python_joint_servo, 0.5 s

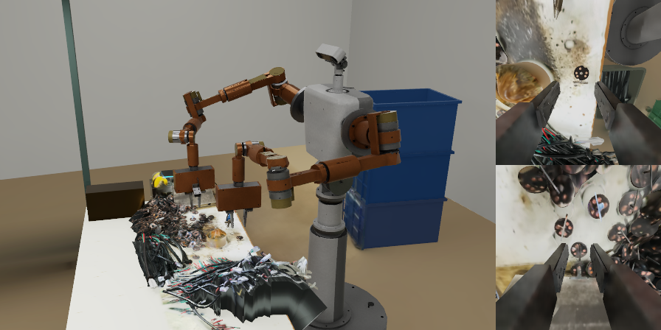R joints -19 77 27 -72 70 93 -24, 510 -106 46, -1 0 -100, 100 -2 -1, 21. L joints 3 70 -2 -103 -86 79 0, 415 146 62, 1 0 -100, -99 10 -1, 35. Camera 941 1674 878, -32 -88 -34, -94 34 0
right.servo_j([-0.334, 1.348, 0.476, -1.262, 1.228, 1.631, -0.422])
right.gripper.move(0.021)
left.servo_j([0.057, 1.221, -0.033, -1.802, -1.493, 1.374, 0.001])
left.gripper.move(0.035)

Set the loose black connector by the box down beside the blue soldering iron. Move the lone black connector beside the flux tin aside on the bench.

right.gripper.move(0.019)
left.servo_j([0.059, 1.229, -0.014, -1.799, -1.480, 1.361, 0.007])
